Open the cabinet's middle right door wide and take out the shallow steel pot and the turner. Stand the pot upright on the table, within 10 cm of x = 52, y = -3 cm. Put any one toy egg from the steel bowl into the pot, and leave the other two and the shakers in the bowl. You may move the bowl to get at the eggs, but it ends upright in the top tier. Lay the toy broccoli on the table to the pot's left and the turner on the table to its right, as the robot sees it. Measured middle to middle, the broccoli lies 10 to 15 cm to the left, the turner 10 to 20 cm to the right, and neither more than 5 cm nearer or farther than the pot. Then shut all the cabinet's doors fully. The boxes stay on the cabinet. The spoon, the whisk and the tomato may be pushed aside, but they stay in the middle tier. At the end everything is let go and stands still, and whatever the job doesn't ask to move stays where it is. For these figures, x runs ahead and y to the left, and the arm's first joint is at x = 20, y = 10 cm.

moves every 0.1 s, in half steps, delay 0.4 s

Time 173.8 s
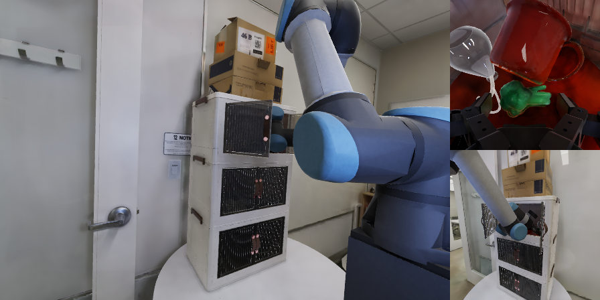C503 R550515501497562578594527481080

hold
hold
hold
hold
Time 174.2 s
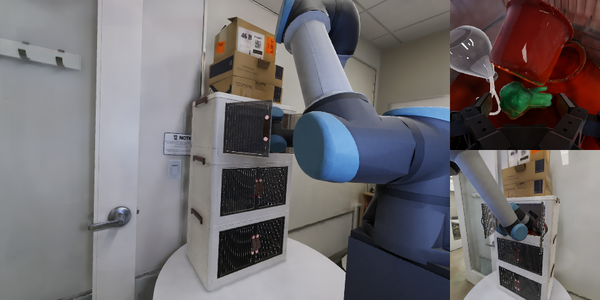C503 R550515501497562578594527481080

R500500500501500502460
R500500500501500502460
R500502500501500502460
hold
R502502499500500500460
R502502499500500500460
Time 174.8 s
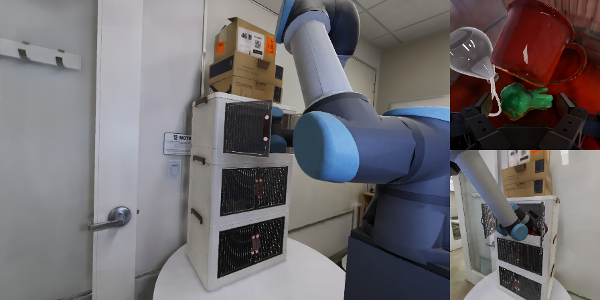C503 R550515501497562579594527482080

R502502499499500498460
R502502499497500499460
hold
hold
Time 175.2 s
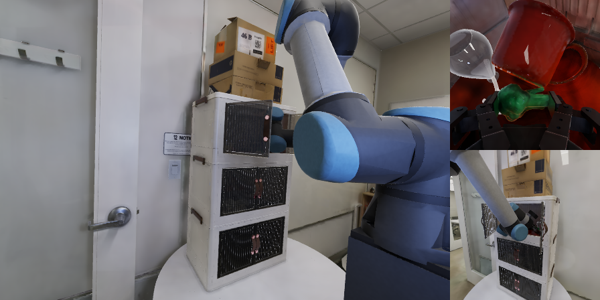C503 R549514501497561579594528482057

hold
hold
hold
hold
hold
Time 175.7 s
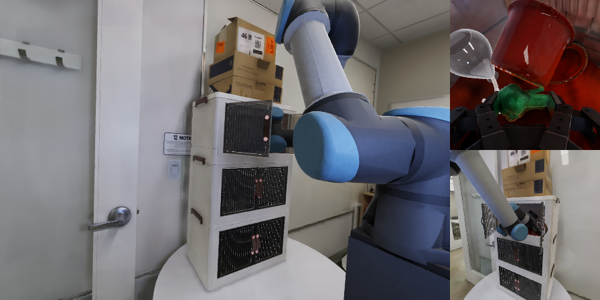C503 R549514501497562579594528482057

hold
R502488492
R500472486498502501490
R508464467506498498490
R514456451514494496490
R526450417530484491490
R538448391542474488490
R539432362544466487490
